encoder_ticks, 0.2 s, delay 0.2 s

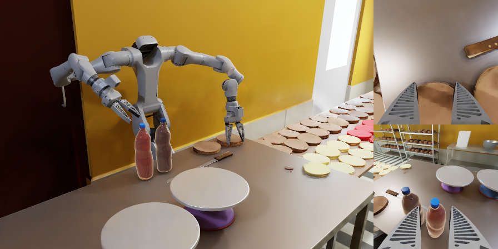R joints -147 -52 86 -137 73 -60 28, 403 -383 308, 73 33 -61, 41 -91 0, 69. L joints 28 69 66 -108 -118 64 43, 497 268 34, 26 -8 -96, -32 -95 -1, 89. Camera 1669 -1187 812, -70 63 -34, 67 74 0
378,1460,3030,493,2884,1371,2365,69,2365,2838,2796,820,707,2775,2540,89

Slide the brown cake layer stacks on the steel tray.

378,1460,3030,493,2884,1371,2365,70,2368,2840,2797,819,702,2776,2541,90
